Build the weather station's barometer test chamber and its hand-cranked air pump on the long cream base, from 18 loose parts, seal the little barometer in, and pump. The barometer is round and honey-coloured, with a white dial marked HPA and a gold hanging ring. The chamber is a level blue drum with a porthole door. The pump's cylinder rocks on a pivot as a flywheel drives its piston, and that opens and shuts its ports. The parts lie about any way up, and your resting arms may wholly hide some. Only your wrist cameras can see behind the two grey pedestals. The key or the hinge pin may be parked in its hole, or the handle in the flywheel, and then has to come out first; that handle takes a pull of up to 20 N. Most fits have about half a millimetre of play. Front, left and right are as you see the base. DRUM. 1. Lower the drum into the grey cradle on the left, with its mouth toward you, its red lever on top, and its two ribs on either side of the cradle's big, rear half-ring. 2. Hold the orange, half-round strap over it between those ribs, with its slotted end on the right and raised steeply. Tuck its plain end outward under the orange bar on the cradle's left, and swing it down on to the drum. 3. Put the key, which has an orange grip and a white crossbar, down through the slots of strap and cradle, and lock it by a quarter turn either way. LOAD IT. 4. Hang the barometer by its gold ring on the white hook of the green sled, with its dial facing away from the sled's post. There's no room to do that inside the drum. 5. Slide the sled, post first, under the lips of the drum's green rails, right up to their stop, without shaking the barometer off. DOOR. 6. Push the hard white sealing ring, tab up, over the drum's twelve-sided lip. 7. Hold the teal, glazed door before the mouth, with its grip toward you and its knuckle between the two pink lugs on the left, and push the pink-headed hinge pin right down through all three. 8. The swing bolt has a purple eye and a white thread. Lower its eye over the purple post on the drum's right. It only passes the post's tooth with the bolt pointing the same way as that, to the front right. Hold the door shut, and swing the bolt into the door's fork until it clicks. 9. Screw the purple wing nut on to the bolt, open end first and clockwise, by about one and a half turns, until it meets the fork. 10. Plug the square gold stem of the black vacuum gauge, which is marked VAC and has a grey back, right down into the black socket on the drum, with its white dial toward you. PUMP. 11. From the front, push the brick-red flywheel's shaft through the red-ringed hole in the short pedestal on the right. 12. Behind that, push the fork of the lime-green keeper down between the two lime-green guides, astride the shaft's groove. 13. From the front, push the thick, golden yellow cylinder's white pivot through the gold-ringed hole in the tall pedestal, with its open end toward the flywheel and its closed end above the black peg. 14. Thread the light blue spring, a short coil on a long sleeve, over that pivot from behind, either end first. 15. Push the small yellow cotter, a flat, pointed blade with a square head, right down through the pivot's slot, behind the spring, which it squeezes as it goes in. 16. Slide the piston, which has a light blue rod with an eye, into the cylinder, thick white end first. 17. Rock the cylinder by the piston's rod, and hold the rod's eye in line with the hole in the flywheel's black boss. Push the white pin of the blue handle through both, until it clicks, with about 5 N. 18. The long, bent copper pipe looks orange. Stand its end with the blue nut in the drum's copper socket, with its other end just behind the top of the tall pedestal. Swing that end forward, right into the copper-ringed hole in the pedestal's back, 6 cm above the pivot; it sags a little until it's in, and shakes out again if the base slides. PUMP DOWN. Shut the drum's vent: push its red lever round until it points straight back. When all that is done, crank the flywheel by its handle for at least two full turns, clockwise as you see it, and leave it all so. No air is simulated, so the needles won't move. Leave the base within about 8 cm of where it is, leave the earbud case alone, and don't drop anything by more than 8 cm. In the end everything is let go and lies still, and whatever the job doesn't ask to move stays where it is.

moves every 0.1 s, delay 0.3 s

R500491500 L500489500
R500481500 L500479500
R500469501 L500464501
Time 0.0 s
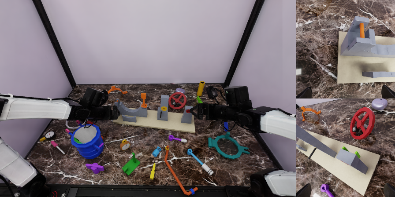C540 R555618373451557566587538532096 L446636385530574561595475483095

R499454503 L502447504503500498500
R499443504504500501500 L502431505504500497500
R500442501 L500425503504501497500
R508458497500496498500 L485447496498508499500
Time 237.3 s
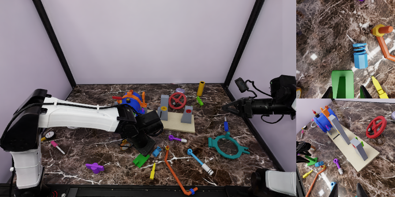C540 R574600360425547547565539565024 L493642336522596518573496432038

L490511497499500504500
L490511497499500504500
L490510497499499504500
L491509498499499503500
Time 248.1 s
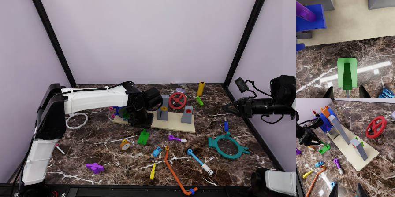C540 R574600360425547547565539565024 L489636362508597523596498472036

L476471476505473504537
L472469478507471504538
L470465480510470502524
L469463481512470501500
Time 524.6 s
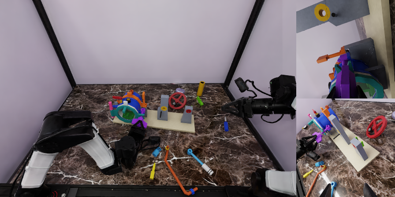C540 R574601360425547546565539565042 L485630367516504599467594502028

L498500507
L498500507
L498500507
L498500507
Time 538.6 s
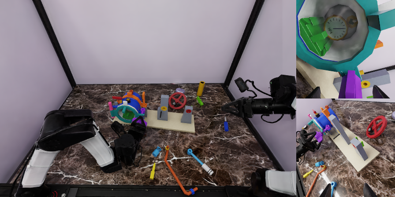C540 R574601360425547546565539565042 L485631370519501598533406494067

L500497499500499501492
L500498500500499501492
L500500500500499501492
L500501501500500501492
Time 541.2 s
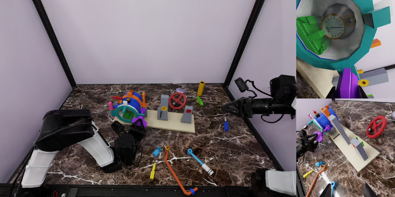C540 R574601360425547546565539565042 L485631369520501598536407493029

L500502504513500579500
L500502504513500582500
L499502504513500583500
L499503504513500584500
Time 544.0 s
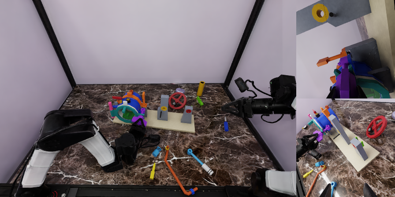C540 R574601360425547546565539565042 L485629370517503598466594503028

L499501501
L499501501
L499501501
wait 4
L499500500
L499500500499499501540
L499500500499499501540
L500499499500499500540
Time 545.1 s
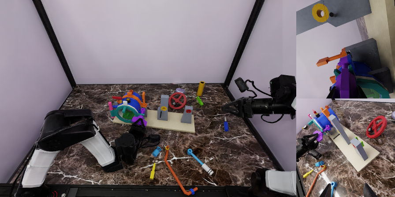C540 R574601360425547546565539565042 L486629370517503598466594503028

L504496495500501498523
L505495494501502498518
L505495495501502498506
L504495496
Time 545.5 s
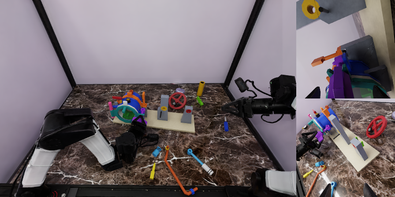C540 R574601360425547546565539565042 L484631372514505599464593501086

L504495497
L503495497
L502495498
L501495500
L500496501497500476500
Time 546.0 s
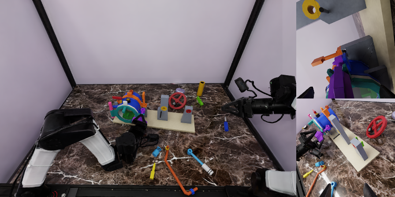C540 R574601360425547546565539565042 L484631371515505599464593501089

L500496501494499455500
L500497501491499435500
L500497501489499425500
L500497501488499419500
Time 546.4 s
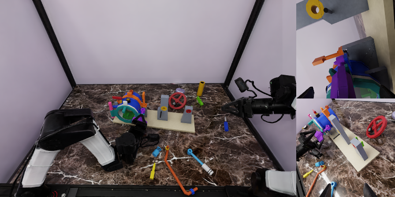C540 R574601360425547546565539565042 L484630371515505599484599498089

L500497501488499416500
L500497501488499415500
L500497501488499414500
L500497501487499414500
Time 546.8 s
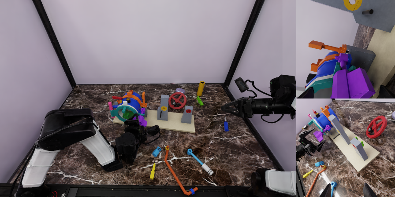C540 R574601360425547546565539565042 L484631371517505598544589488089

L500497501487499414500
L500498501487499414500
L500498501487499415500
L500498501487499415500
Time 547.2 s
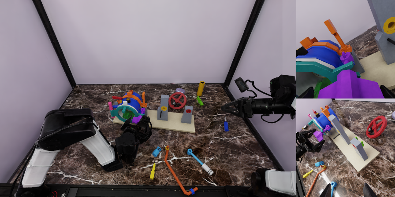C540 R574601360425547546565539565042 L484631371518504598596521481089

L500498501487499416500
L500498501487499416500
L500498501488499416500
L500498501491499438495
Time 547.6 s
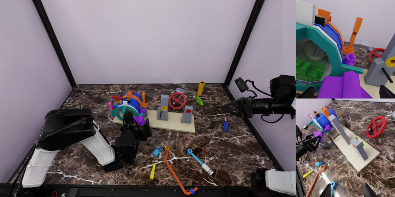C540 R574601360425547546565539565042 L485631371519502598587454484089

L500498501494500460495
L500499501497500480492
L500499501498500490492
L500499501499500496492
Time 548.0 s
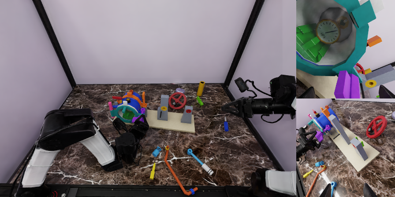C540 R574600360425547546565539565042 L485631371518500598541409493085

L500499501499500498492
L500499501500500500492
L500499501500500501492
L500499501500500502492
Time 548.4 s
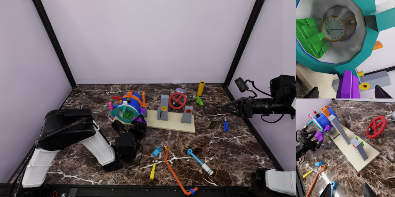C540 R574600360425547546565539565042 L485631371518500598533406494074

L500499501500500502492
L500499501500500502492
L500499501500500502492
L500499501500500501492
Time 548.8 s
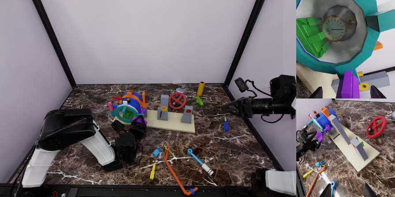C540 R574600360425547546565539565042 L485631371518500598532405494062

L500499501500500501492
L500499500500500501492
L500500500500500501492
L500500500500500501492
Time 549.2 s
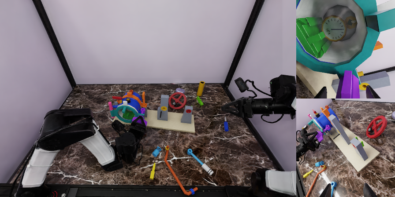C540 R574600360425547546565539565042 L485631371518500598533406494051

L500501500500500501492
L500501500500500501492
L500500500500500500492
L500500500500500500492
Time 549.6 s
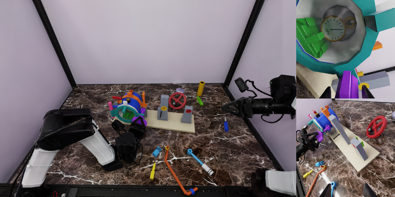C540 R574600360425547546565539565042 L485630371518501598533406494038

L500500500500500500492
L500500500500500500492
L499501500500500500492
L499501500500500500495
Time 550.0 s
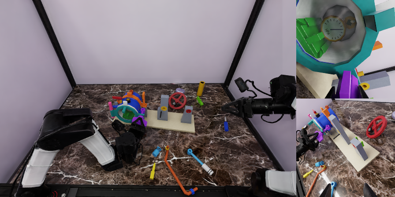C540 R574600360425547546565539565042 L485630371518501598533406494029

L500501500500500500495
L500501499500500500506
hold
hold
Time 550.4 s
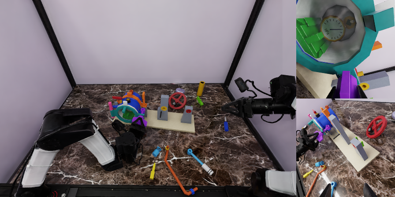C540 R574600360425547546565539565042 L485630371518501598533406494028

hold
L500501501
L501501502
L501501502503501519500
L502501501506501538500
L502501501508501555500
L502501500510501564500
L502502500510501568500
L502502500511501570500
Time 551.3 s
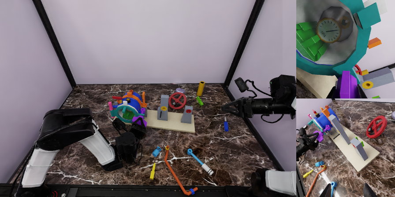C540 R574600360425547546565539565042 L485630371519501598554417490028

L501503500508501552500
L501503500505501534500
L501503500502501518500
L500504500501500509500
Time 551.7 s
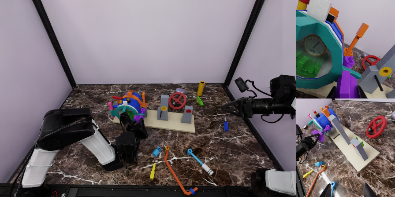C540 R574600360425547546565539565042 L485630371519502598592464483028

L500504500500500505500
L500504500500500503500
L500504500
L500504500
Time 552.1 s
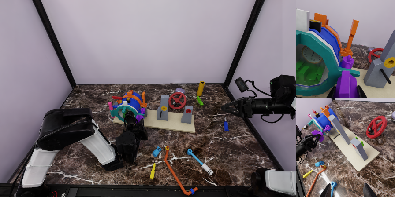C540 R574600360425547546565539565042 L485630371519502598596477482028

L500504500
L500504500
L500504500
L500503500
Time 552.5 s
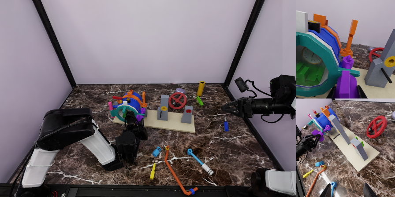C540 R574600360425547546565539565042 L485630371519502598596478482028

L500503500
L500503500502500516500
L500503500504501532500
L500503500504501531500
L500503500503501523500
L500503500501500513500
L500503500501500507500
L500503500500500504500
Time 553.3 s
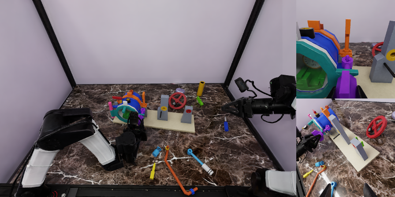C540 R574600360425547546565539565042 L485630371519503598598500481028

L499503500500500503500
L499503500
L499503500
L499503500
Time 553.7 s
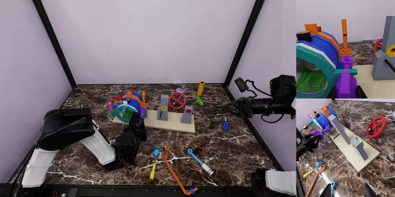C540 R574600360425547546565539565042 L485630371519503598598505480028

L499503500
L499503500
L499503500
L499503500
L499502500502500517500
L499502500504500532500
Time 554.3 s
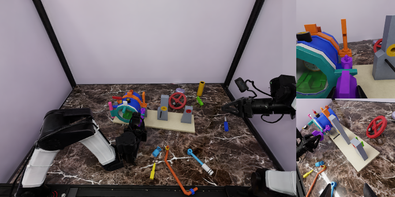C540 R574600360425547546565539565042 L485630371519502598598506480028

L499502500504500531500
L499502500503500523500
L499502500501500514500
L499502500500500508500
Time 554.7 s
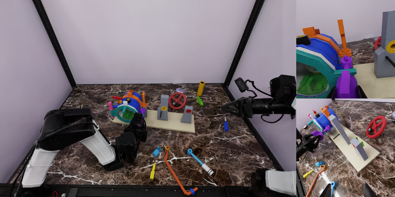C540 R574600360425547546565539565042 L485630371520503598596522480028

L499502500500500505500
L499502500500500504500
L499502500500499504500
L499502500
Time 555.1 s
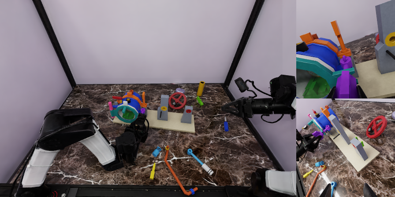C540 R574600360425547546565539565042 L485630371520503598593530480028

L499502500
L500502500
L500502500
L500502500
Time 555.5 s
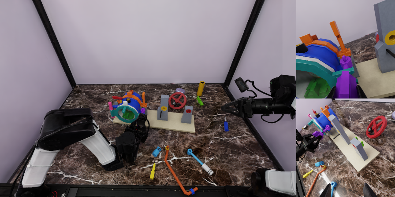C540 R574600360425547546565539565042 L485630371520503598592533481028

L500502500
L500502500502500516500
L500502500504500532500
L500502500504500530500
L499502500503500521500
L499501499501500511500
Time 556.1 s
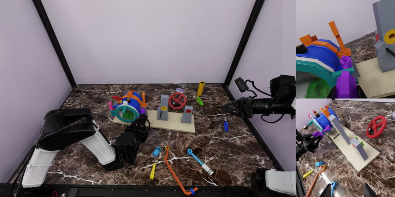C540 R574600360425547546565539565042 L485630371519503598587546481028

L499501499501500506500
L499501499500500503500
hold
hold
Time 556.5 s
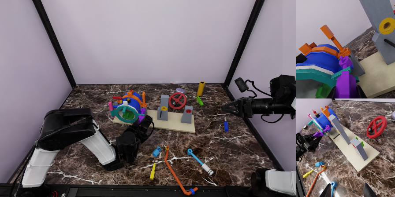C540 R574600360425547546565539565042 L486630371519504598580557482028

hold
hold
hold
hold
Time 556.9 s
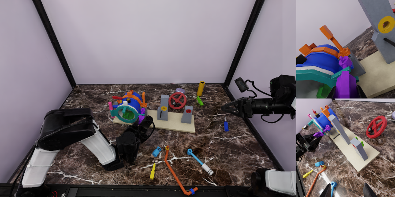C540 R574600360425547546565539565042 L486630371519504598579558482028

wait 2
L498501500502500516500
L498501500505500532500
L499501500505500530500
L498501500503500522500
L499500499502500512500
L498500500501500507500
L499500499501500505500
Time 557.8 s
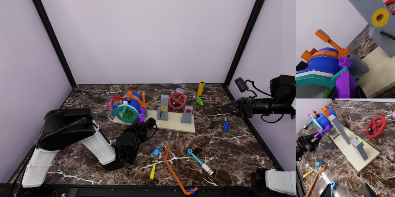C540 R574600360425547546565539565042 L486630371519504598565575484028

L498500500501500504500
L498501500501500503500
L498500500
hold
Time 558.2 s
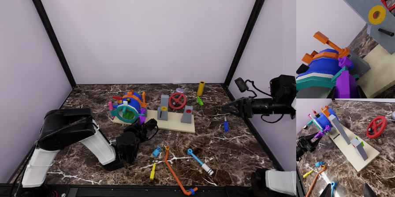C540 R574600360425547546565539565042 L486630371519504598562577485028

hold
hold
hold
hold
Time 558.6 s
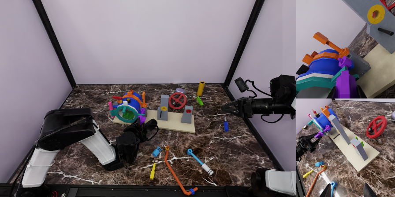C540 R574600360425547546565539565042 L486630371519504598561578485028

L499500499503500516500
L498500499505500532500
L498500500505500530500
L498500500503500521500
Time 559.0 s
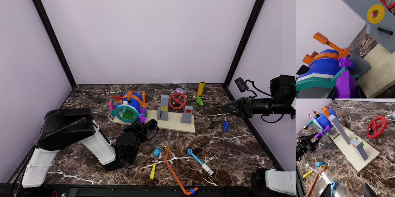C540 R574600360425547546565539565042 L486630371519504598559579485028

L498500500502500512500
L498500499501500507500
L499500499501500505500
L498501499501500503500
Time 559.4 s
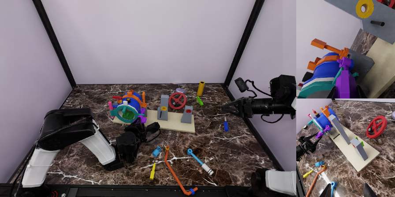C540 R574600360425547546565539565042 L486630371518504598541591488028

L498500500
L498500500
hold
hold
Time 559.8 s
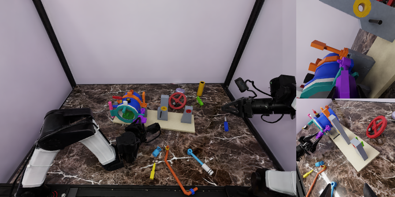C540 R574600360425547546565539565042 L486629371518504598538592489028

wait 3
L499500499503500516500
L499500499505500532500
L498500499505500530500
L498501500503499523500
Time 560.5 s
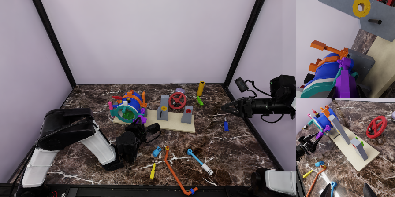C540 R574600360425547546565539565042 L486629371518504598533594490028

L498501500502499514500
L498501500501499509500
L498501500501499507500
L498501500501499506500
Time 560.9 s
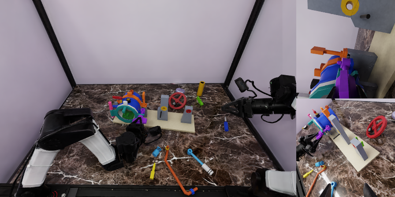C540 R574600360425547546565539565042 L486629371518504598516598493028

L498501500501499505500
L498501500500499503500
hold
hold
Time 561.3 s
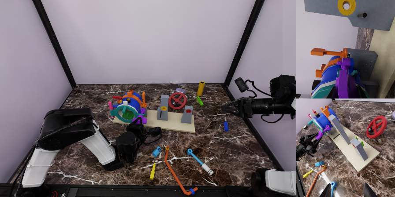C540 R574600360425547546565539565042 L486629371518504598511599494028

hold
hold
hold
L498500500502499515500
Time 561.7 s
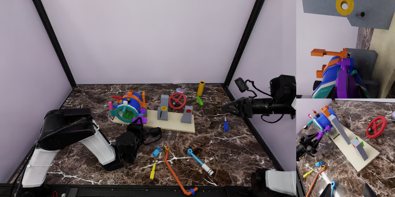C540 R574600360425547546565539565042 L486629371518504598510599494028

L498500500505499531500
L498500500505499530500
L499500500504500523500
L499500500502500513500
L500500500501500508500
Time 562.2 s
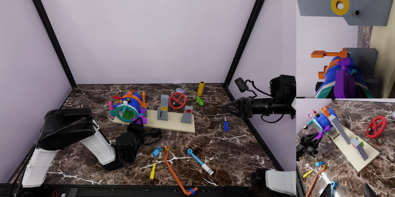C540 R574600360425547546565539565042 L485629371517504598494600497030

L500500500501500504500
L500500500500500503500
hold
hold
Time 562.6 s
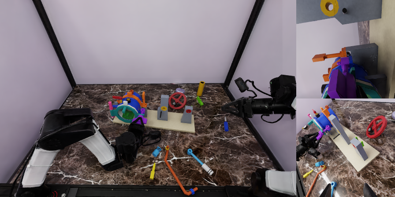C540 R574601360425547546565539565042 L485629371517504598485599499030

hold
L500500501500500500490
hold
hold
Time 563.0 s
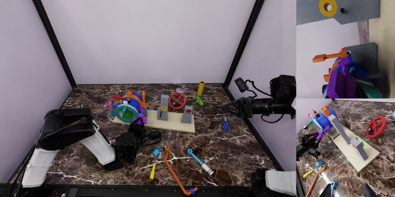C540 R574600360425547546565539565042 L485629371517504599483599499030

hold
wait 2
L501500500500500500526
L501500500500500500526
L501499500500500497520
